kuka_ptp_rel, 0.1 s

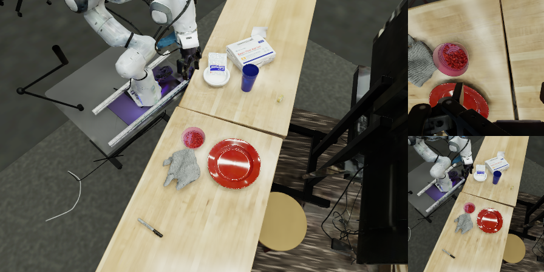R joints 9 -55 9 -149 -5 106 4, 312 65 289, 24 -16 -96, -17 97 -20, 88. Camera 869 -465 1190, -30 34 -89, 74 67 0

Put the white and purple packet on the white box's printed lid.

PTP_REL {A1 4.39, A2 2.26, A3 0.95, A4 -0.51, A5 -2.79, A6 1.44, A7 3.10}
